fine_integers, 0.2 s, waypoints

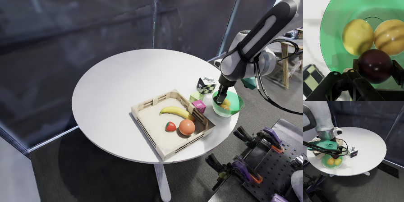R 448 -133 64, 0 0 -100, -50 86 0, 54. Camera 217 496 613, 55 -44 -70, -61 -79 2
44770,-13287,6398,8160,-30305,-27,5449

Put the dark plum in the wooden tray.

44504,-13190,6411,8159,-30288,-40,1416
